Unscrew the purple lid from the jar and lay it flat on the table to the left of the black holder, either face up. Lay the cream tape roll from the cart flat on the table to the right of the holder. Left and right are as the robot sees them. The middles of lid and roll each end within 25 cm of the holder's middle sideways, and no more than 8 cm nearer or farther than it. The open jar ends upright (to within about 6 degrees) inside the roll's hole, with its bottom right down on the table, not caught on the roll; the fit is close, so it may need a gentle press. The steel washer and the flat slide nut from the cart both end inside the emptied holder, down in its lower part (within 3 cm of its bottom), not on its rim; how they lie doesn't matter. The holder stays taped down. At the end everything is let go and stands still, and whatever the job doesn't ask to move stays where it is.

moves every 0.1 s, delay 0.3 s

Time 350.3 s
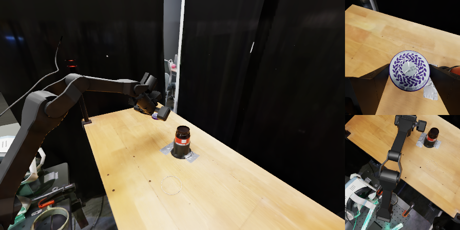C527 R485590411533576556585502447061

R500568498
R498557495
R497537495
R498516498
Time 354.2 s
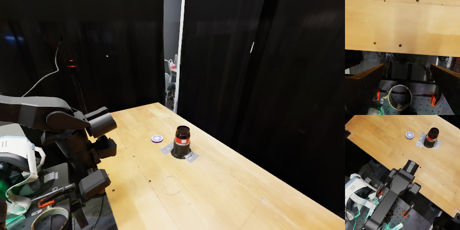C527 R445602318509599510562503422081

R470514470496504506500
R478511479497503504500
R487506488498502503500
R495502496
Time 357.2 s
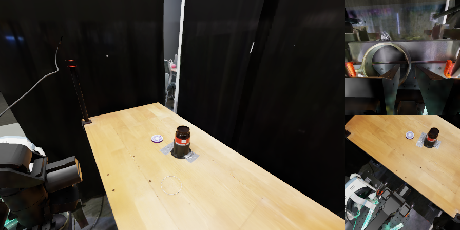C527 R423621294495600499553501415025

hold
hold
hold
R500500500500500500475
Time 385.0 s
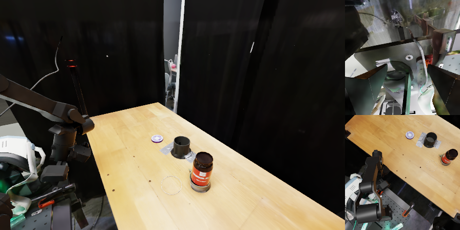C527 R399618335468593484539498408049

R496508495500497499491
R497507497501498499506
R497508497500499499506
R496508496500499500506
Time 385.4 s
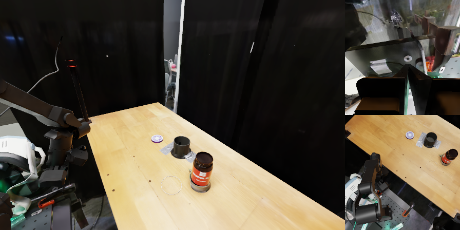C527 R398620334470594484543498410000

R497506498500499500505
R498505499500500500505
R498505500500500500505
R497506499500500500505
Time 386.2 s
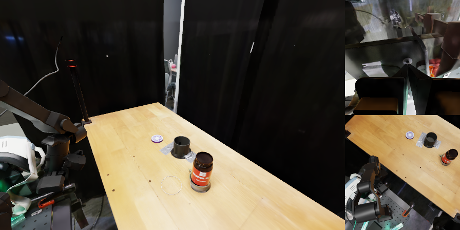C527 R396625332471594483544498410001

R499504499500500500505
R500505499500500500505
R500503500500500500505
R500501500500500500505
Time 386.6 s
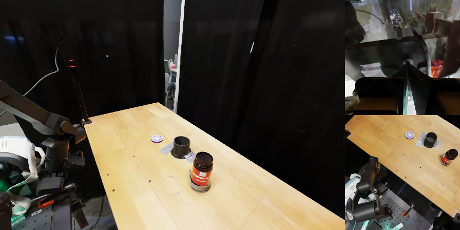C527 R395627331471594484544498410001

R501500502500500500505
R502500503499500500505
R502500505500500500505
R501501505500500500505
R501500503500500500505
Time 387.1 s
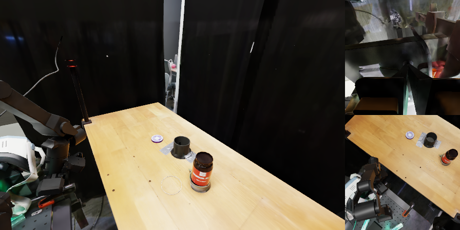C527 R395627332471594483544498410001

R500500501500500500505
R500498500500500500505
R500495500500500500505
R501496501500500500505
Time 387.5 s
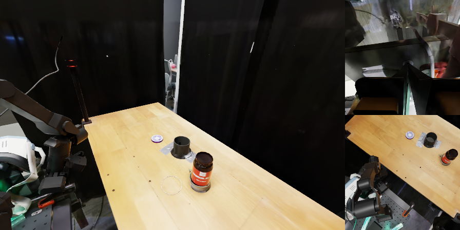C527 R396627333471594483544497410001

R500498501500500500505
R500500500501500500505
R500500500500500500505
R500500500500500500505
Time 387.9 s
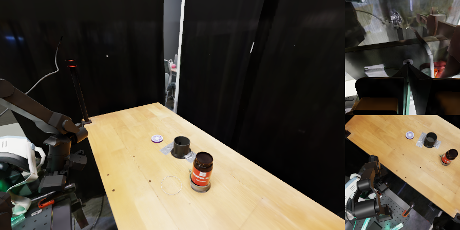C527 R396626333471594484544498410001

R500500501500500500505
R500501499500500500505
R500500500500500500505
R500500499500500500505
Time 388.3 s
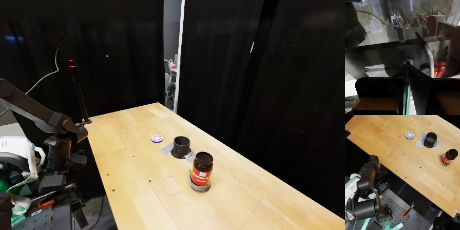C527 R396626334471594484544498410001

R500499501500500500505
R500500500500500500505
R501500500500500500505
R500501500500500500505
R500500500500500500505
R500500500500501500505
R500500499500500500505
R500500500500500500505
R500500501500500500505
R500500500500500500505
R500500500500500500505
R500500500500500500505
R500500499500500500527
R500500499500500500527
R500502499500500500514
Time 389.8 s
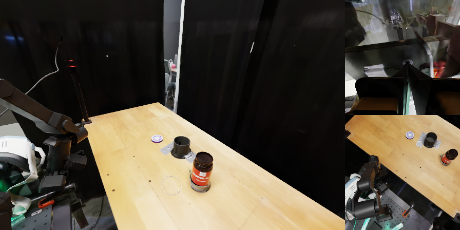C527 R396626333471594483544498410001

R500504499
R500505500
R500504500
R500502500
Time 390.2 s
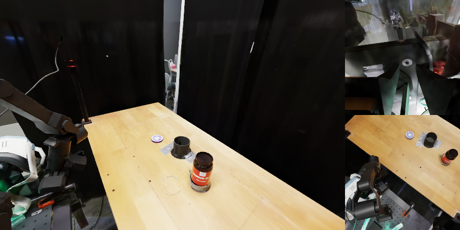C527 R396626333471594483544498410029

hold
hold
hold
R500501499500500500495
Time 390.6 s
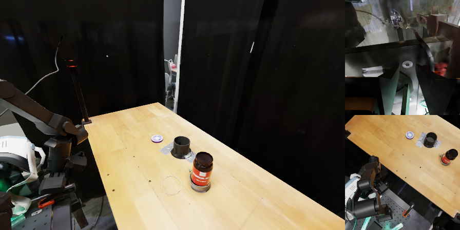C527 R396627333471594484544498410028

R500501499500500500495
R500501499499500500495
R501501498499500499495
R500501499500500499495
R500501498499500500495
R501501498499500500495
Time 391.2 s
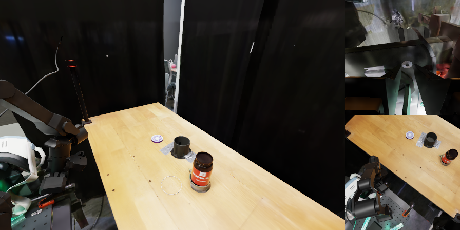C527 R395627334470594485544500410017

R501501499499500500495
R500501498499500499507
hold
hold
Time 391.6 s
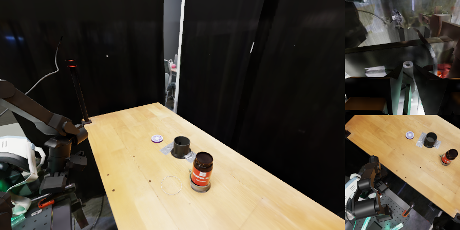C527 R395627334470594485543500410016

hold
R501501498
R501501498
hold
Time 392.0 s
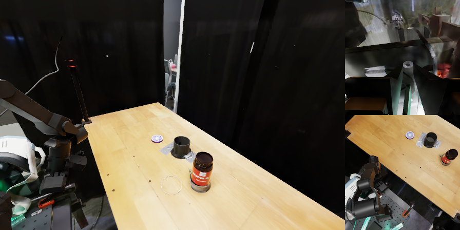C527 R395627334471594485544499410016

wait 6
R502495499
R503489500
R504485502
R503484504
R502485503
R501491502
R500496503
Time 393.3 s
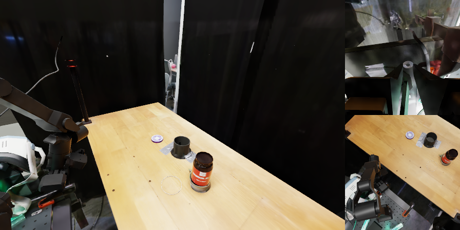C527 R397623333472594483544497410016

R500499502
R500499502
R500499502
hold
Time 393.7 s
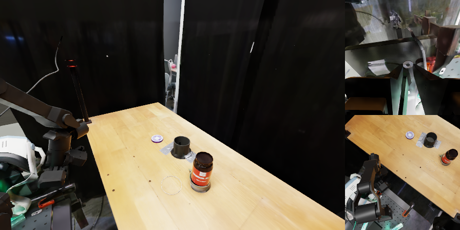C527 R397621333472594483544497410016

R501499504501500500500
R506498512503500500500
R513496523506499499500
R521494535509498498500
R530493545511497497500
R539491551512497495500
R548489555514496493500
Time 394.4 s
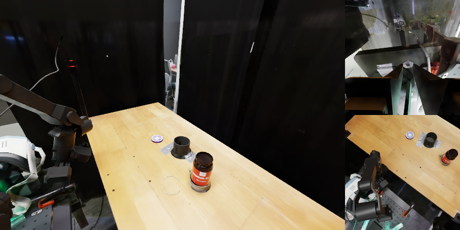C527 R402620342472595489545503411016

R557487557515496491500
R567487555514496489500
R575485552514496488500
R582484547513496486500
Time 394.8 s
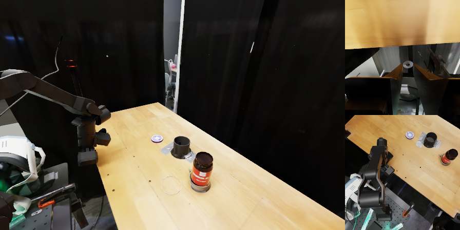C527 R417617361479598504549514414016

R587483539512496484500
R590483531510497483500
R591483522509498483500
R589483513507498482500
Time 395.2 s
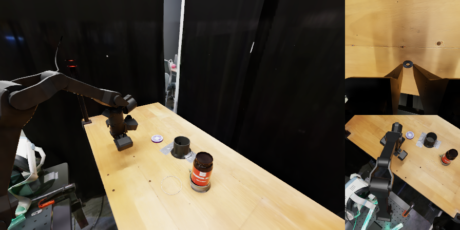C527 R447612382494597521557521421016

R585484504505498483500
R578485498503499484500
R570486493502500485500
R559488491501500487500
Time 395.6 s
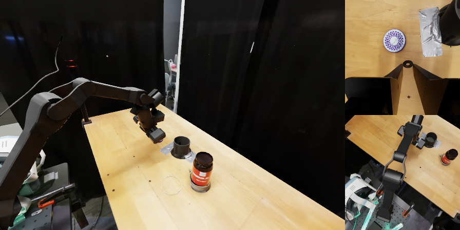C527 R483607391515593533564516425016

R548490489500500489500
R534492491500500492500
R520495494500500495500
R507498498
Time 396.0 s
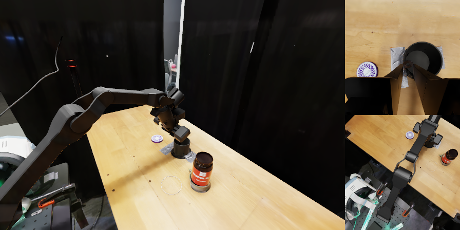C527 R512602388533587536567505426016

hold
hold
hold
hold
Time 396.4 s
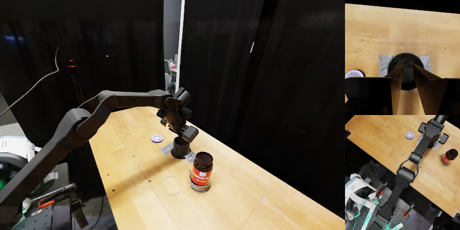C527 R517602386536586536567502426016

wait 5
R504513504
R510537508
R510545509
R504527504
R501506501
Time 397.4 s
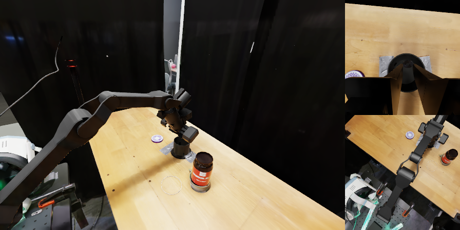C527 R518605388537586536567502426016

hold
hold
hold
hold
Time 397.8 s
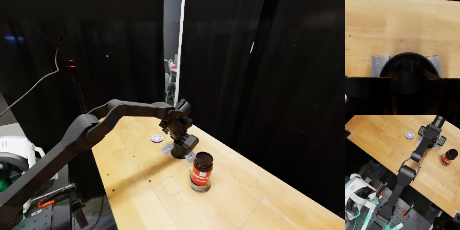C527 R519614389536586536568502426016

R500501501500500500514
R500500500500500500507
R498494499
R497489496
R495486496
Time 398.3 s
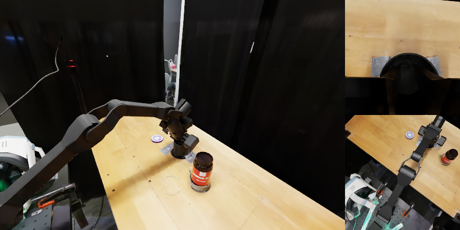C527 R520614389536586536568502426024

R496489497
R496489497
R496487497
R496485497
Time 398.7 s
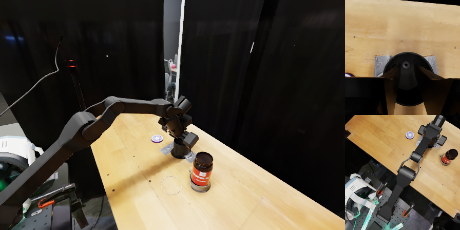C527 R518610388536586536568502426023

R497488496
R496488496
R495487496
R496487496
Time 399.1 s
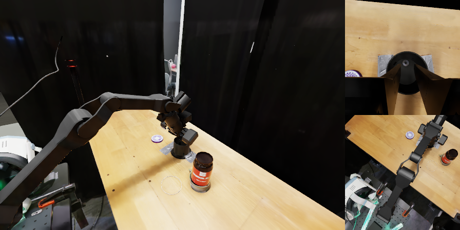C527 R517604387536586536568502426023

R497488496
R499493498
R499498500
hold
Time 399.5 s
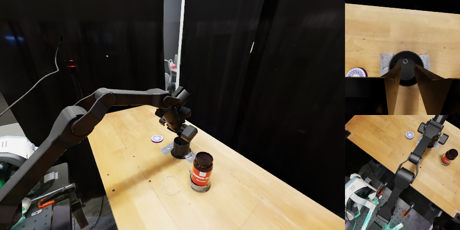C527 R516599385536586536568502426023

hold
hold
hold
R498500499500500501500
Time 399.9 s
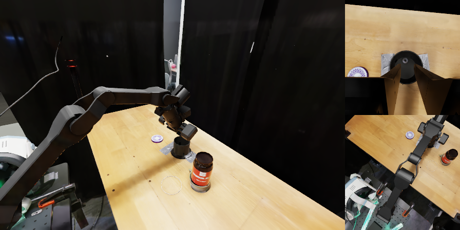C527 R515598385536586536568502426023

R492502498499500503500
R483506496499500506500
R473511494498500509500
R463513492498501512500
R455515488497502514500
R448515485496502516500
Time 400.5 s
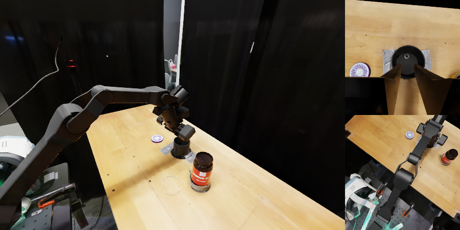C527 R511600384532588535567504426023

R442515479494502517500
R436516475493503519500
R432516469493504519500
R429515464492505520500
